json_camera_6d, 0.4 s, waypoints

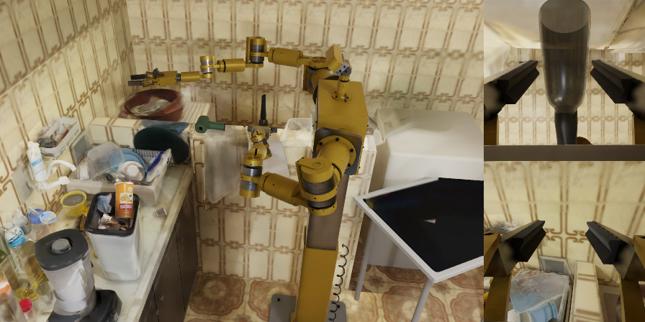R -540 -394 2144, -100 6 0, -3 -56 83, 58. L 109 -174 2227, 11 -20 97, -99 -7 10, 74. Camera 1377, 0 -83 -56
{"right": {"position": [-0.540, -0.394, 2.144], "rotation": [-0.051, -0.827, -0.560, -0.034, -0.559, 0.829], "gripper": 0.058}, "left": {"position": [0.109, -0.174, 2.227], "rotation": [-0.045, 0.977, 0.208, -0.993, -0.067, 0.098], "gripper": 0.074}}

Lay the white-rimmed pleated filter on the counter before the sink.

{"right": {"position": [-0.541, -0.397, 2.145], "rotation": [-0.049, -0.825, -0.563, -0.032, -0.562, 0.826], "gripper": 0.059}, "left": {"position": [0.108, -0.173, 2.223], "rotation": [-0.039, 0.978, 0.207, -0.993, -0.061, 0.103], "gripper": 0.081}}
